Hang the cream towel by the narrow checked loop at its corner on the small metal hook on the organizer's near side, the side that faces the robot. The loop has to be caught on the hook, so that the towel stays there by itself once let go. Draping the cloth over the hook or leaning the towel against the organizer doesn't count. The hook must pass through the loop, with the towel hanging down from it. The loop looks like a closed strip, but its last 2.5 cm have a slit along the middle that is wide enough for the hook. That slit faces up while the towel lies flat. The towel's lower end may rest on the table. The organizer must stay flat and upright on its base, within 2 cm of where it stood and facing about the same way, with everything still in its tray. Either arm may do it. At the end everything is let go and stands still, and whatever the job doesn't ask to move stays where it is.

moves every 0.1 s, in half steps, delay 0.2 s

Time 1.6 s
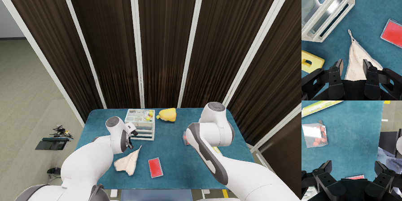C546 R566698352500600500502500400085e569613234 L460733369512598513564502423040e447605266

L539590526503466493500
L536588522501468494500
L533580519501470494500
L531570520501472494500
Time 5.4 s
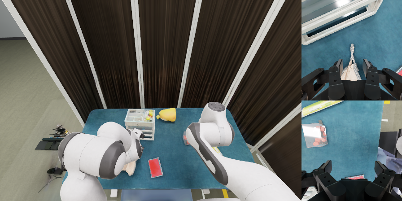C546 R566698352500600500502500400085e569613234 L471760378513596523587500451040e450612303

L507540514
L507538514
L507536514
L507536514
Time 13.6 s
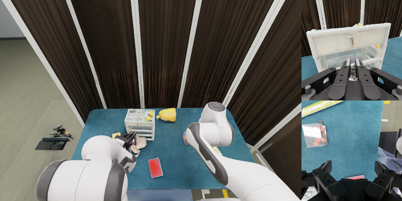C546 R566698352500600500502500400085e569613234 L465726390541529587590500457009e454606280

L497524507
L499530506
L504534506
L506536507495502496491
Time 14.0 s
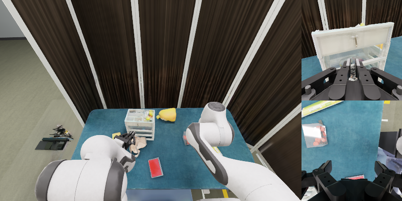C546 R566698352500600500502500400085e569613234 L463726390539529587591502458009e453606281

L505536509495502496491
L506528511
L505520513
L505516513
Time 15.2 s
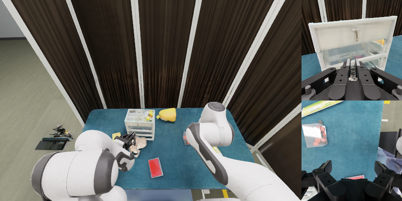C546 R566698352500600500502500400085e569613234 L464731391540529587591500458009e446607287

hold
L502496496
L502496496
L502496496
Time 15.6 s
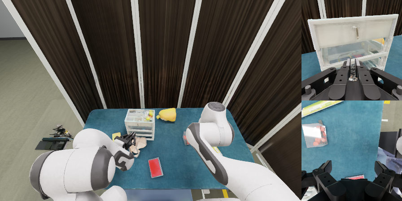C546 R566698352500600500502500400085e569613234 L464732391541530586591499458009e444607288

L502496496
L502496496
L502496496
L502494496
L485498489496502505491
L467500481491502507491
L447502473485502509491
L429500467482498507491
L421502461480498506491
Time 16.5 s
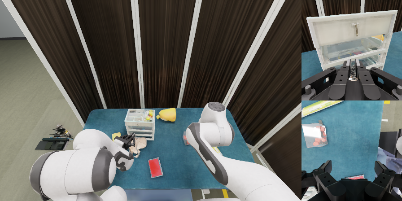C546 R566698352500600500502500400085e569613234 L461733390542535584589501455009e445607287

L422504458478498506491
L423512456477496508491
L428518456475496507491
L432530455474496509491
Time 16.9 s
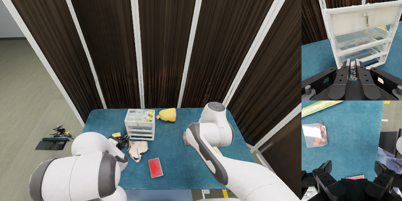C546 R566698352500600500502500400085e569613234 L450735385540546579589502454009e449606283

L434538456473496508491
L437546460473496508491
L440550463471496507491
L442554468471496507491
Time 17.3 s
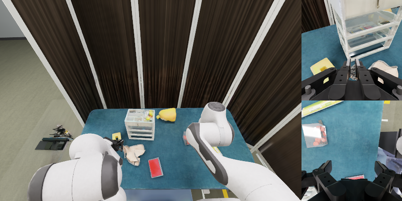C546 R566698352500600500502500400085e569613234 L439740379535560572589503454009e449606281

L447560473470496504491
L452566475471496503491
L457570479471494501491
L464572482471494501491
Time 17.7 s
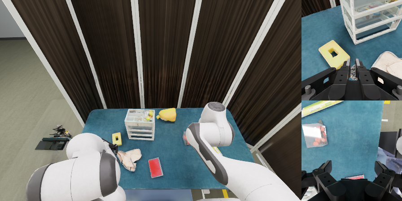C546 R566698352500600500502500400085e569613234 L430745373528572563589505454009e447606283

L470570485471494501491
L476568485470492500491
L480566487470492500491
L491554492477494497491
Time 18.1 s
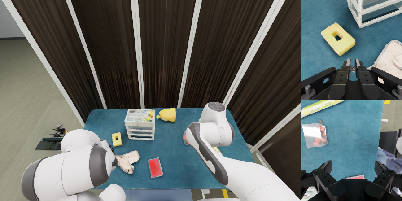C546 R566698352500600500502500400085e569613234 L423752369522582553589505455009e440607288

L499550493479494498491
L501548492482494497491
L502548490481494498491
L506542492482494497491
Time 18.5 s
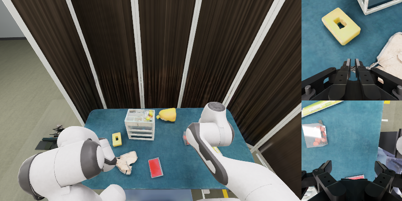C546 R566698352500600500502500400085e569613234 L419757367518587546590504456009e434609292

L507540494485496495491
L509540495485496495491
L508540492485494495491
L508540492485494495491
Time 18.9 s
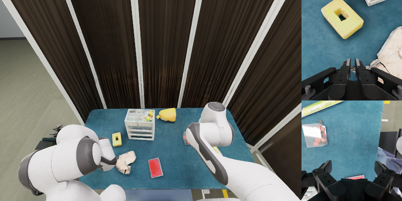C546 R566698352500600500502500400085e569613234 L417760366515590540590504457009e430610295

L510540491486494496491
L511536490489496495491
L514536488489496495491
L514534488490496493491
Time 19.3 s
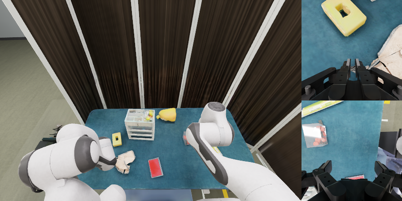C546 R566698352500600500502500400085e569613234 L416761367513592538590504458009e429611297

L514534487492496494491
L514534487492496492491
L514532487492496492491
L514532487492496492491e483514523
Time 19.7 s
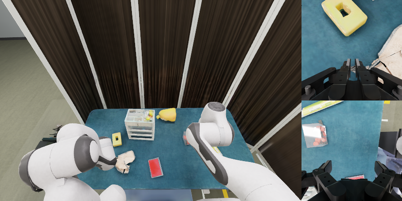C546 R566698352500600500502500400085e569613234 L416761367513592537591504458009e428611298

L515530485492498492491
L516528483494500493491
L517526481494500493491
L517526481494500493491
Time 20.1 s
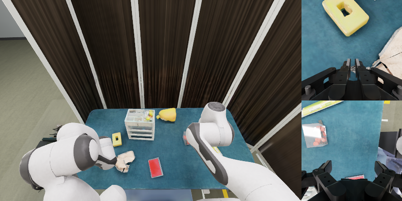C546 R566698352500600500502500400085e569613234 L416762368513592537591504459009e428612299

L517526481494500493491
L517526481494500493491
L517524481494500493491
L517524481494500493491
L517524481494500493491
L515524480494500493491
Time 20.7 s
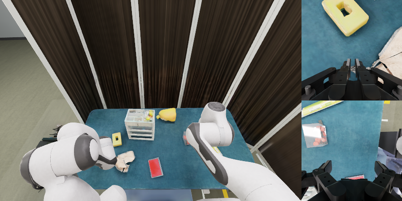C546 R566698352500600500502500400085e569613234 L416762368513592536591503459009e428612299

L515524480494500493491
L514524482494500493491
L514524482494500493491
L514524482494500493491
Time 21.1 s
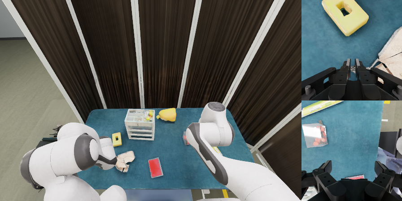C546 R566698352500600500502500400085e569613234 L416762367513592536591503459009e428612299

L514522482494500493491
L514522482493500495491
L515522480495502496491
L515522480495502496491
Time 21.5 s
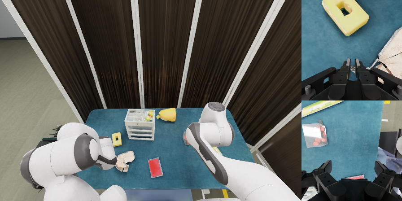C546 R566698352500600500502500400085e569613234 L416763368513592536591503459009e428612299

L515522480495502496491
L515522480495502496491
L514522482495502496491
L514522482495502496491
L514522482495502496491
L514522482495502496491
L514520482495502496491
L514520482495502496491
L514520482495500496491
L512520481495500496491
L512520481495500496491
L512520481495500496491
L512520481495500496491
L512520481495500496491
L512520481495500496491
L512520481495500496491
L512520483495500496491
L512520483495500496491
L512518483495500496491
L512518483495500496491
L512518483495500496491
L512518483495500496491
L507512488495500496540
L502506494495500496540
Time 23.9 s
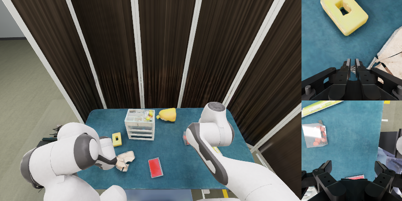C546 R566698352500600500502500400085e569613234 L416763367514592536591502459009e427612299

L496504498495500496540
L489498504499500497529
L483494510501500498516
L477492512
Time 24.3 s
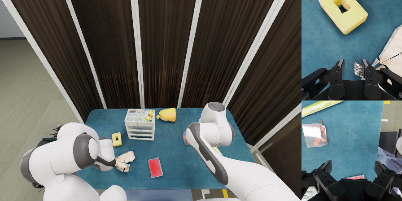C546 R566698352500600500502500400085e569613234 L416764367515593533591501459046e427613300

L481480509493496501500
L483470504482494505500
L489458495474492509500
L494446484468492512500e570466439
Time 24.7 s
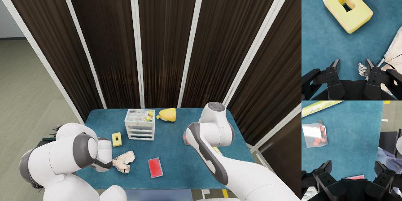C546 R566698352500600500502500400085e569613234 L413764369514594530591500458049e427612300

L498434475467492516500e573462427
L498426469464492517500e571460417
L499432467472492514500e560464421
L495442465480492511500e549472432
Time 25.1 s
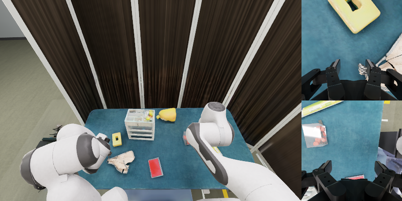C546 R566698352500600500502500400085e569613234 L412762370509598518591499459049e429611298

L494456469490494509500
L497470472496496505500
L499478473
L499480478
